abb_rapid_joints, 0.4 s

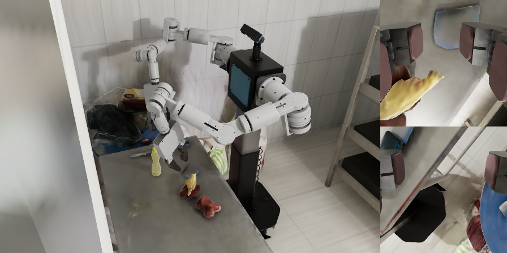R joints 8 67 -2 -70 108 79 9, 517 -143 71, 3 31 -95, 58 -78 -23, 101. L joints -162 -94 125 -53 -60 124 11, 509 226 102, -31 -19 -93, -78 -50 36, 53. Camera 909 1477 1232, -28 -78 -56, -94 34 0
T_ROB_R: MoveAbsJ [7.6,66.7,-2.2,-69.9,107.9,78.7,8.6], vmax, fine, tool0;
T_ROB_R: g_MoveTo 101.0;
T_ROB_L: MoveAbsJ [-161.9,-94.0,124.6,-53.0,-59.5,123.5,10.5], vmax, fine, tool0;
T_ROB_L: g_MoveTo 53.3;

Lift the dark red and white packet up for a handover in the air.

T_ROB_R: MoveAbsJ [6.6,68.8,-13.2,-62.5,107.4,77.8,30.8], vmax, fine, tool0;
T_ROB_R: g_MoveTo 100.6;
T_ROB_L: MoveAbsJ [-161.7,-94.1,124.7,-53.0,-59.6,123.4,10.9], vmax, fine, tool0;
T_ROB_L: g_MoveTo 53.0;
